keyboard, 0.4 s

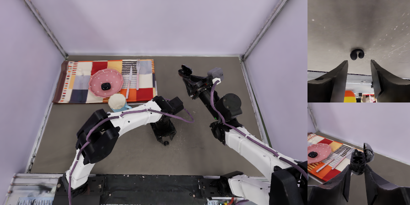R 136 534 378, -52 -14 84, 85 1 53, 25. L 55 765 189, 8 99 -12, 93 -3 37, 43. Camera 801, 0 89 45, 100 0 0

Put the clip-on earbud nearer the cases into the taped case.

R> x15 L> f4 x1
